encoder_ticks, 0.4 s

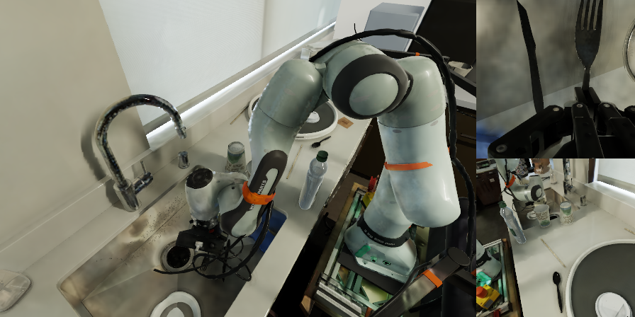R joints 19 29 13 -129 -17 156 114, 436 303 53, -1 1 -100, 93 37 -1, 8. Camera 138 558 824, 42 -59 -68, -81 -58 0
2268,2378,2196,582,1857,3825,3346,8

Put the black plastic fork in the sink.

2307,2429,2160,608,1832,3855,3386,0
